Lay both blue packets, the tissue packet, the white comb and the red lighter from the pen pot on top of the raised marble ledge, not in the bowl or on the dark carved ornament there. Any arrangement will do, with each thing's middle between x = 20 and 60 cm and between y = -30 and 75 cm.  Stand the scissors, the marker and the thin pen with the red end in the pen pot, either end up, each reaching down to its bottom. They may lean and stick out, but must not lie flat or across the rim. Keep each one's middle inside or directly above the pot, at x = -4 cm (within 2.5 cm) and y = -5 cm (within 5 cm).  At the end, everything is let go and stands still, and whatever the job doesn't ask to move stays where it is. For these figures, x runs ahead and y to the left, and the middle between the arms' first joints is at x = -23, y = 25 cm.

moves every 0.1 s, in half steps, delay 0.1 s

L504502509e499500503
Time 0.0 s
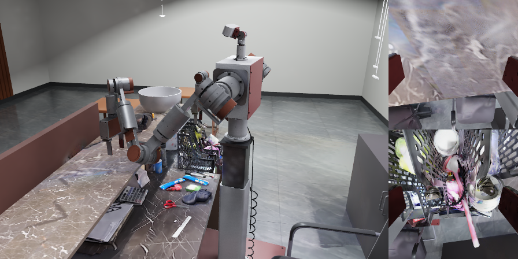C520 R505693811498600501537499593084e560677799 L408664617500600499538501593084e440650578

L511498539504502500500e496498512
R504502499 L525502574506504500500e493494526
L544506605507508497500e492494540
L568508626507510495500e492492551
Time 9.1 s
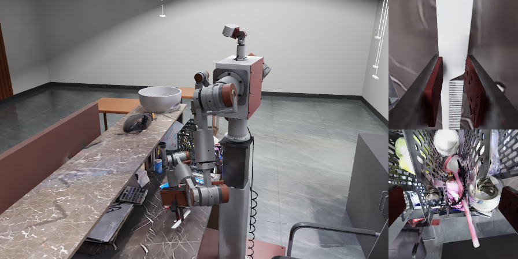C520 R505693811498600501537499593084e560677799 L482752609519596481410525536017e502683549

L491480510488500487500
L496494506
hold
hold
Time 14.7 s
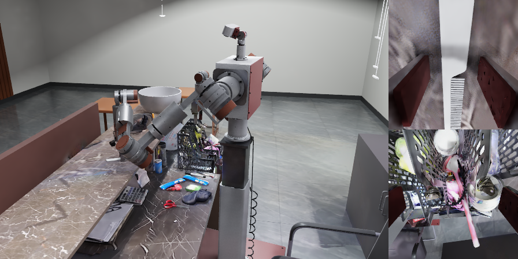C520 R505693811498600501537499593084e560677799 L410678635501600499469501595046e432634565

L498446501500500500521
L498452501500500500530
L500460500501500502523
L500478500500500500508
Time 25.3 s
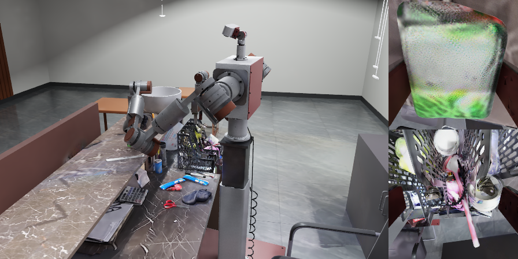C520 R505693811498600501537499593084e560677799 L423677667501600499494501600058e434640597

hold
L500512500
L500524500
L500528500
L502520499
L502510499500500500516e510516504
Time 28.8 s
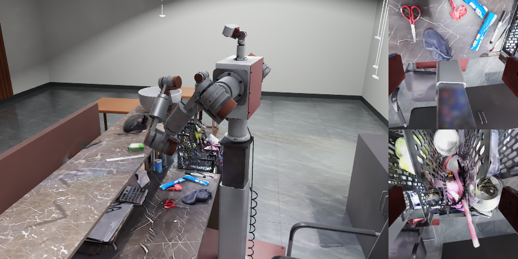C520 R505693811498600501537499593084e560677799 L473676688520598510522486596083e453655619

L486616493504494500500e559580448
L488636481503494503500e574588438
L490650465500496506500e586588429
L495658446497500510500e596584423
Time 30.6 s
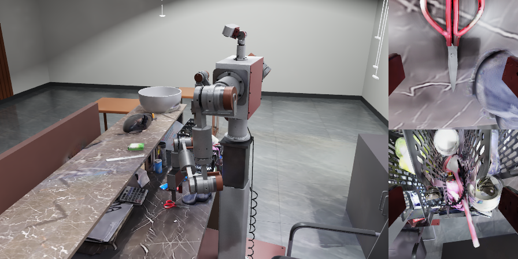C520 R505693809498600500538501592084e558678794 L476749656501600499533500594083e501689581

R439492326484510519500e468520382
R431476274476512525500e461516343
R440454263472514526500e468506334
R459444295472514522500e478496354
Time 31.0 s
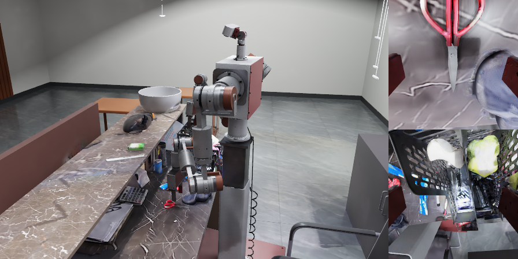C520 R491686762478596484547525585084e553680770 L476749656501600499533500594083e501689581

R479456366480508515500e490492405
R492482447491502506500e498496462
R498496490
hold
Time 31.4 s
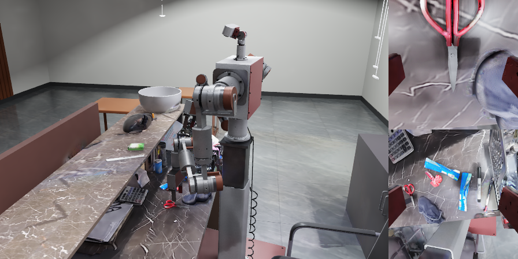C520 R489682750474594479547532582084e551680757 L476749656501600499533500594083e501689581

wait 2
R503506501499504498500e507504497
R510522503498514494500e522510496
R522544506496526491500e542518492
R533564508494536485500e562524488
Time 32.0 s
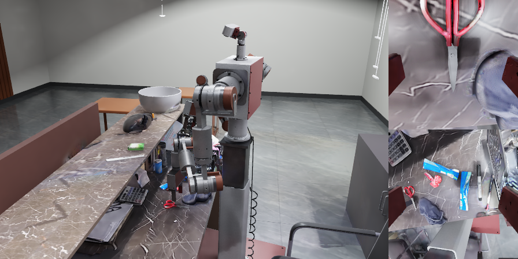C520 R491687751475595479557532576084e556681756 L476749656501600499533500594083e501689581

R546580512494546481500e578526486
R559592513497554477500e592526482
R572600514499558477500e604524480
R585602513501558476500e612518479
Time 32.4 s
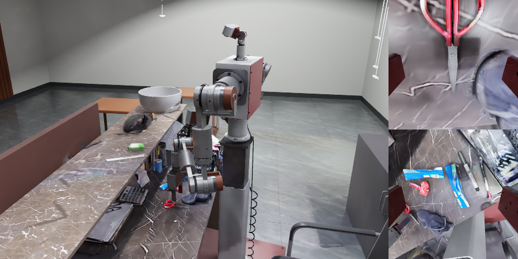C520 R504708754484598486589521541084e576686752 L476749656501600499533500594083e501689581

R596600513501560476500e616512477
R600594512504558477500e616504477
R601586511507554480500e610496478
R600574507508548482500e603492478
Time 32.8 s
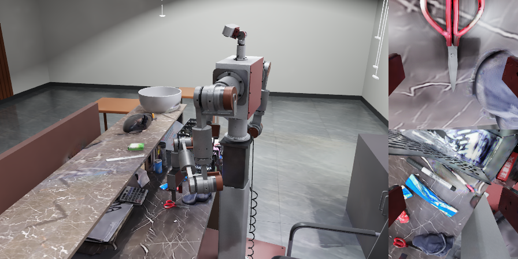C520 R522725757494600493600506504084e596688748 L476749656501600499533500594083e501689581

R593562506509540484500e589488481
R578548505507534486500e574486485
R560534504505524491500e555488491
R538518502504514494500e535492495
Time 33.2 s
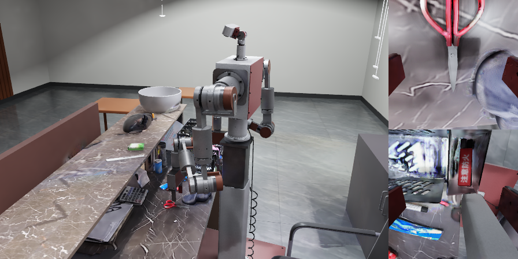C520 R538736758502600498598498478084e611686745 L476749656501600499533500594083e501689581

R515506500e514496497
hold
hold
hold
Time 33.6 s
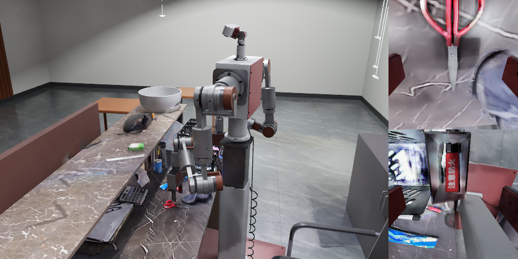C520 R540736758503600500597497476083e614685744 L476749656501600499533500594083e501689581

hold
R500500500501500502494
R500500500499500503494
R500500500498500501488
R500500500500500500488
R500500500500500500488
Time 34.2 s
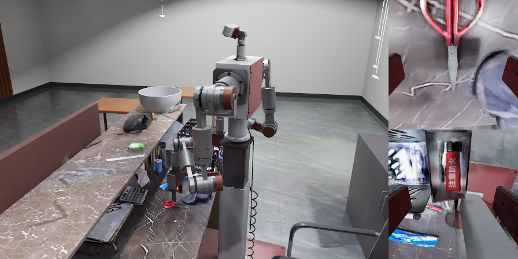C520 R540736758503600499597497476070e614685744 L476749656501600499533500594083e501689581

R500500500500500500488
R500500500500500500488
R500500500500500500488
R500500500500500500488
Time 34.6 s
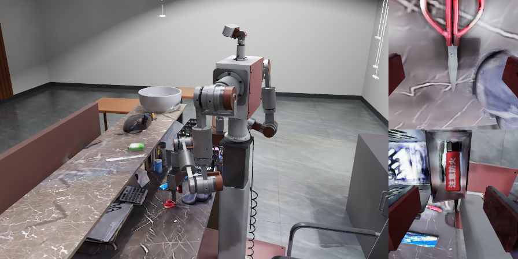C520 R540736758503600499597497476052e614685744 L476749656501600499533500594083e501689581

R500500500500500500488
R500500500500500500493
hold
hold
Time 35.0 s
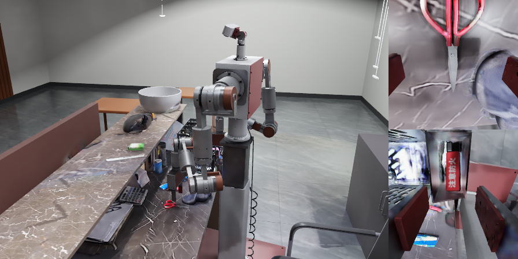C520 R540736758503600499597497476041e614685744 L476749656501600499533500594083e501689581

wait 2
R499508498496500501494
R499516498492500501494
R500520500490500502488
R498520501490500502488
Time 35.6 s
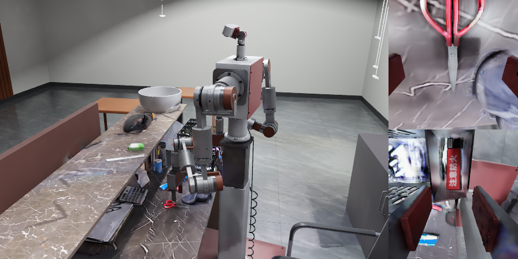C520 R540739757502600495597497476030e615685745 L476749656501600499533500594083e501689581

R500520500492500501488
R499518498493500503488
R501518497494500502492
R502518499
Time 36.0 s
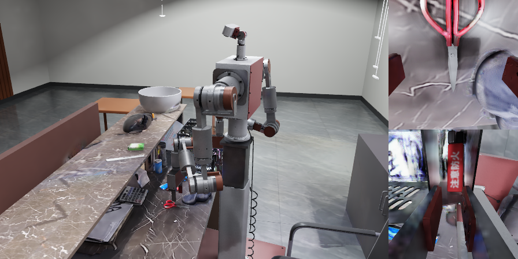C520 R540743757500599489597497477015e616684745 L476749656501600499533500594083e501689581

R501518497
R499518498
R502514499
R501514497
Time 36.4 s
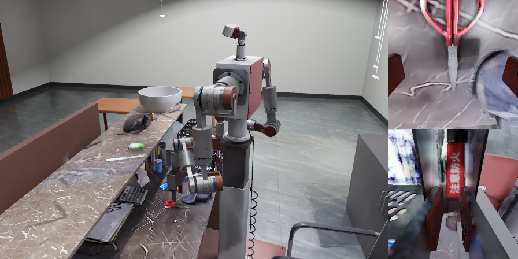C520 R540746757500599489597497476014e617684745 L476749656501600499533500594083e501689581

R501518497
R501518497e504502509
R502512499500500500510e506500510
R504510499502500499510
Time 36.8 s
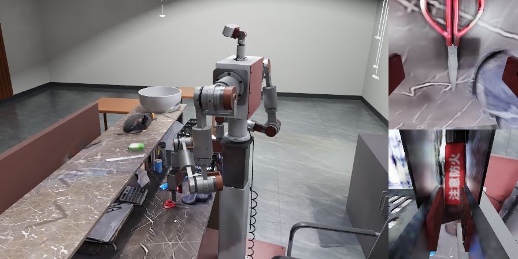C520 R540750757500599489597497476022e618684746 L476749656501600499533500594083e501689581

R502508499
R502508499
R502508499
R502508499
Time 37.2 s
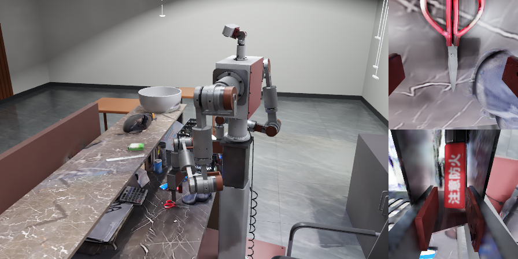C520 R540751757500599490597498476023e619684746 L476749656501600499533500594083e501689581

R499508498
R499508498
R502508499
R502508499
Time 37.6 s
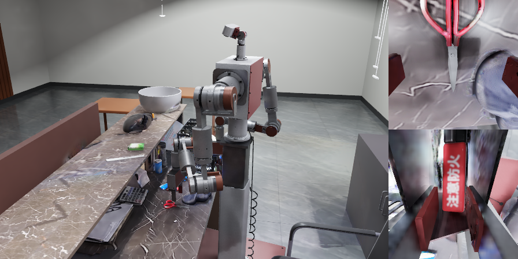C520 R540753757500599490597498476023e619684746 L476749656501600499533500594083e501689581

R500506500
R500504500
R500506500
R502506499
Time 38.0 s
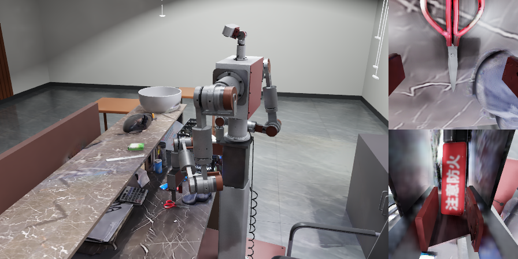C520 R540754757500599490597498476023e619684746 L476749656501600499533500594083e501689581

R502504499
R500504500
R499504498
R501504497
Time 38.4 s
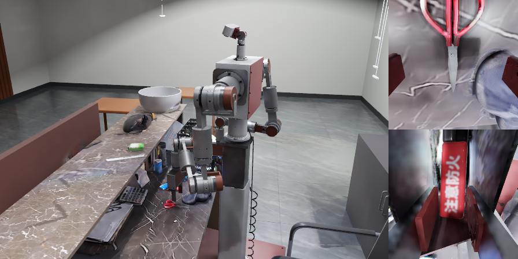C520 R540755756500599490597498476023e619684746 L476749656501600499533500594083e501689581

R502506499
R500504500
R498502501500500500494
R496500501500500500494
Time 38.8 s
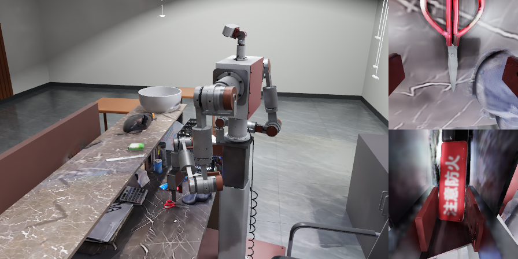C520 R540756756500599490597498476022e619684746 L476749656501600499533500594083e501689581

R496498501500500500493
R496500501500500500494
R496500501500500500494
R498500501500500500504
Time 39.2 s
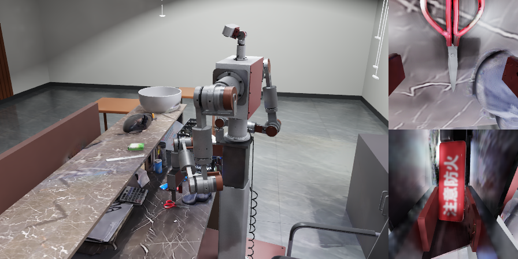C520 R540756756500599490597497476021e619684746 L476749656501600499533500594083e501689581

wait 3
R500494500494500500500
R500488500490500502500
R500480500488500503500
R500476500487500501500
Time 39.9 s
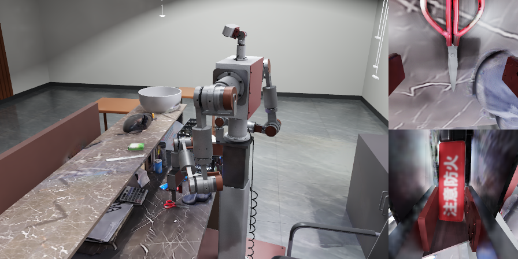C520 R540753756500598483597496476021e618684747 L476749656501600499533500594083e501689581

R500472500493500499500
R498470501
R498464501
R500460500499500498500
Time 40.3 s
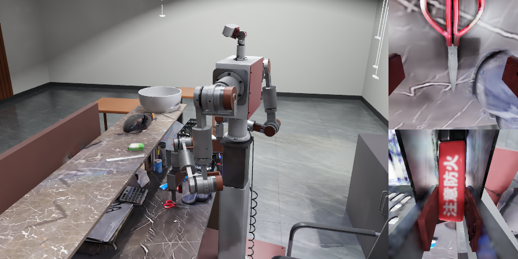C520 R540747756500598481597495477021e616685749 L476749656501600499533500594083e501689581

R500454500
R498448501499500496500
R498440501
R496434501499500496500
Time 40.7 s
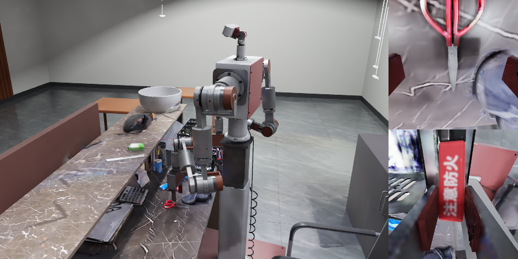C520 R540734756503598480597492477021e611686750 L476749656501600499533500594083e501689581

R485450495502492499500
R472468490504484505500
R460468481506476509500
R452460476509470512500
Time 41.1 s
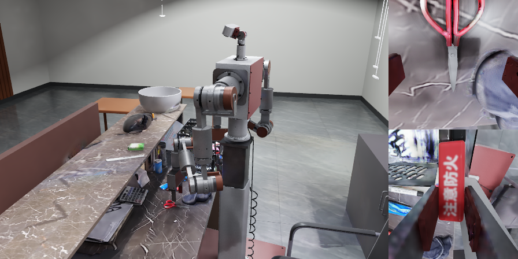C520 R533726754502599483599496490021e602688753 L476749656501600499533500594083e501689581

R445454475509468512500e443510529
R445452475509468512500e435508531
R443452476510466513500
R445452475509466512500
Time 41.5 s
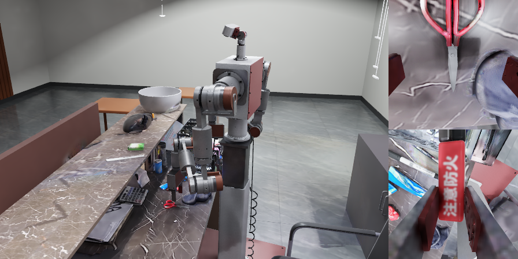C520 R522716748497599490599505514021e589689757 L476749656501600499533500594083e501689581

R443452476509466512500
R442450478507466512500
R443448482507466512500
R444448484507466512500
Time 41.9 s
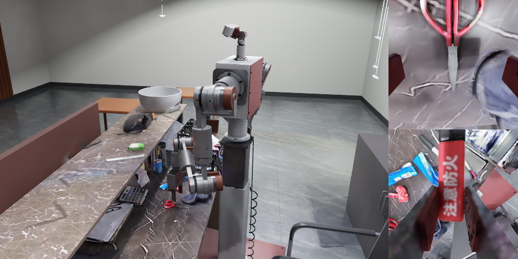C520 R512707744491599494593511536021e575688760 L476749656501600499533500594083e501689581

R444446488507466512500
R442444491505466513500
R441442493505466513500
R442440495505468513500
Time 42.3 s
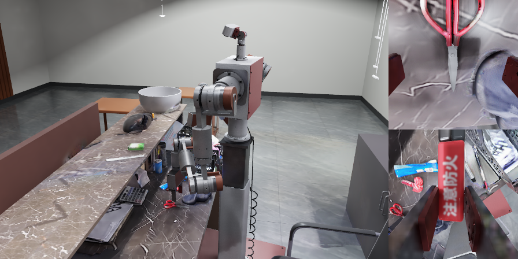C520 R498694742482598495577517561021e557683765 L476749656501600499533500594083e501689581

R443440497504468511500
R443440497504466511500e422462538
R443440497505466513500e426460541
R444442499507466512500
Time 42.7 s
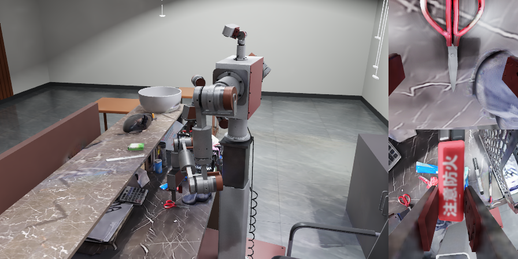C520 R488683741476597493560520577021e544677769 L476749656501600499533500594083e501689581

R445442496504466511500
R445444496504468511500
R456454498504474509500
R467464498503480507500
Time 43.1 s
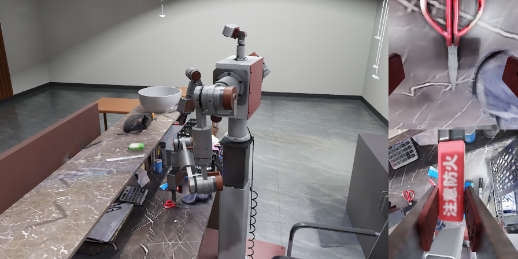C520 R478672741471595491539520590021e533669774 L476749656501600499533500594083e501689581

R484482498501490504500e480482521
R496494500e491492516
hold
hold
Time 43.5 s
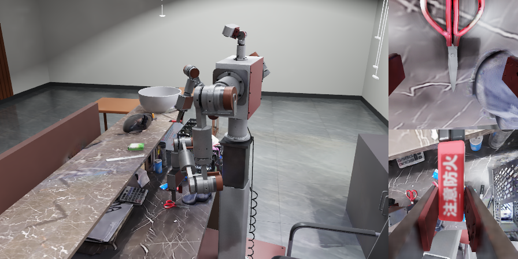C520 R476670740470595490535521591021e529666776 L476749656501600499533500594083e501689581

hold
R484502504503498501500e497498503
R452510519512492504500e491492510
R420520536523486508500e485486517
R404524551527484509500e482482520
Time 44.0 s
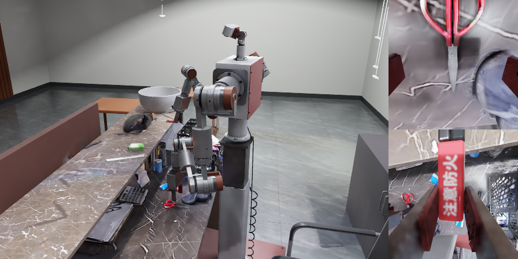C520 R466672744468595496528514595021e528664778 L476749656501600499533500594083e501689581

R412522555528486506500e481482518
R441514541521492504500e487486512
R476504516508498503500e495494504
R495500504
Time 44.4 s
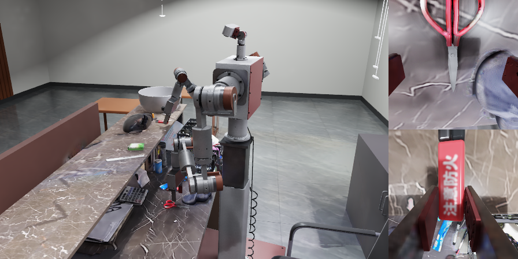C520 R453675752464593507521501598021e526662781 L476749656501600499533500594083e501689581

hold
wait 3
R500512500
R499524498
R502530499
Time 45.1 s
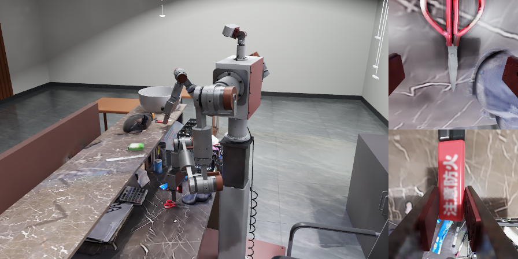C520 R453677752464593507521501598021e527663781 L476749656501600499533500594083e501689581

R500522500
R501510502499500498515
R500502500499500498515
R500500500500500500507
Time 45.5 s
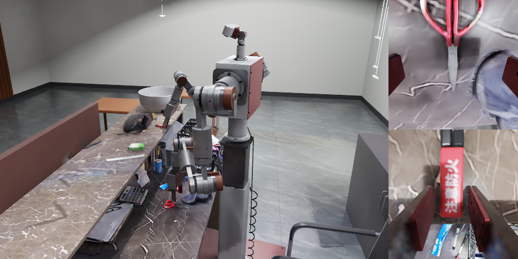C520 R453680752464593507521501598035e528664781 L476749656501600499533500594083e501689581

hold
hold
hold
R509478496
R519458494
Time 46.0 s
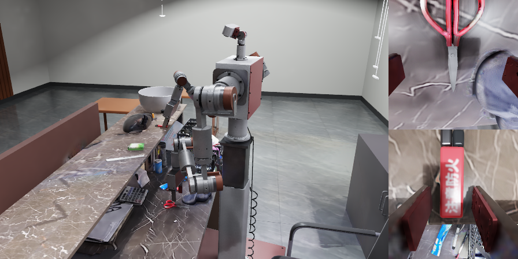C520 R454679752465593508521500598035e528664780 L476749656501600499533500594083e501689581

R533448476490502506517
R549444455478502511517
R556446445474502510523
R555448443474504510518
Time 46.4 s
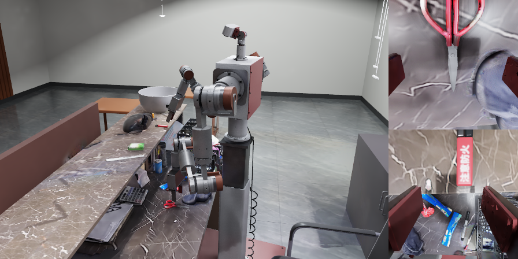C520 R463667744459591497522514597064e528665777 L476749656501600499533500594083e501689581

R546458454478504509516
R537468464483502507510
R518484480491500504500
R504496494
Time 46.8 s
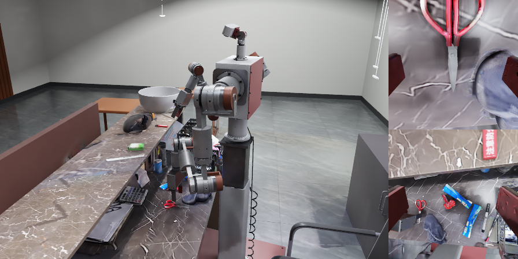C520 R471660736454588486523527594079e530667771 L476749656501600499533500594083e501689581

hold
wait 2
R499520498501504497500e510510498
R501574493503516490500e541534494
R509644490505528485500e582562491
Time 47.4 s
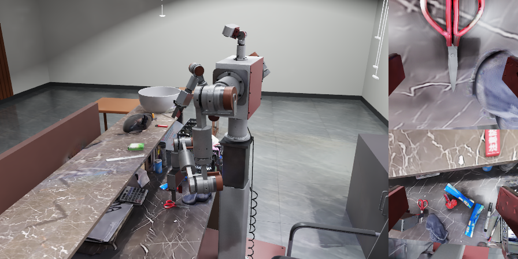C520 R470666735456589488528526592079e536671770 L476749656501600499533500594083e501689581

R532706487510534481500e622580488
R565744480516534481500e650580481
R602754474521528483500e665570477
R629738468523518487500e667554476
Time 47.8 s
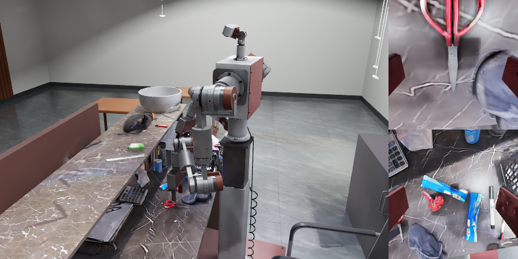C520 R482714732466594508553512584079e561684767 L476749656501600499533500594083e501689581

R640700461520508490500e653534479
R627648462513500495500e623518485
R582586474507498497500e577508493
R535532490e531502496
